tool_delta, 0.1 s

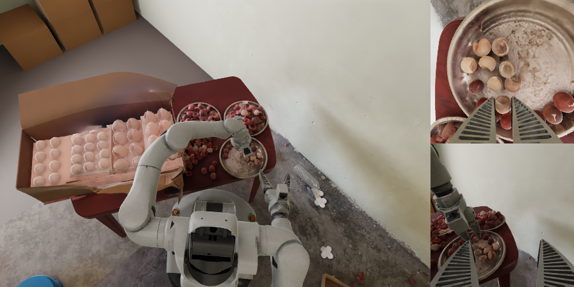R 300 1127 494, 9 35 93, 100 0 -9, 119. L 184 1286 715, 18 96 23, -91 25 -33, 29. Camera 1328, 2 87 50, 100 -2 0

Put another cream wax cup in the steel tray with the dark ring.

L501503501499500500496
